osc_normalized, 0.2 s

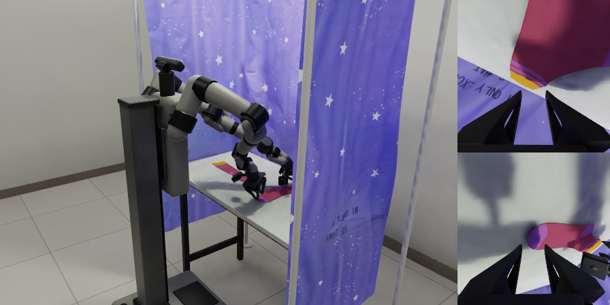R 313 -193 34, 32 -4 -95, 89 37 28, 41. L 573 -177 38, 58 -18 -79, -23 90 -38, 42. Camera -733 -1428 823, 55 76 -34, 81 -58 0

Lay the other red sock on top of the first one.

[-0.002, 0.001, -0.001, 0.000, 0.000, 0.002, 0.07, -0.001, -0.010, 0.006, 0.003, 0.000, 0.002, 0.06]
